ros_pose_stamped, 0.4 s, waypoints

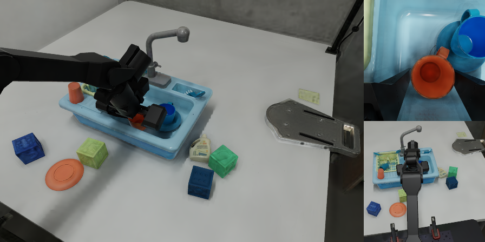R 576 -53 68, 37 3 -93, 4 -100 -1, 65. Camera 204 -360 569, 62 28 -73, 43 -90 2
pose: {position: {x: 0.5756, y: -0.0531, z: 0.0684}, orientation: {x: -0.982, y: -0.019, z: -0.188, w: 0.011}}
gripper: {position: 0.0647}

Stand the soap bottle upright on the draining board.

pose: {position: {x: 0.5076, y: -0.0462, z: 0.1896}, orientation: {x: -0.981, y: -0.019, z: -0.190, w: 0.011}}
gripper: {position: 0.0653}
